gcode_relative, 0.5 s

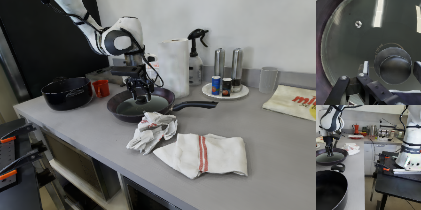R 638 21 55, 1 -1 -100, -41 91 -1, 71. Camera 265 -664 398, 50 75 -44, 80 -59 -9

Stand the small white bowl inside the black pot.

G91 G1 X0.1 Y0.3 Z-0.5 A0.0 B0.0 C0.0 S70.6
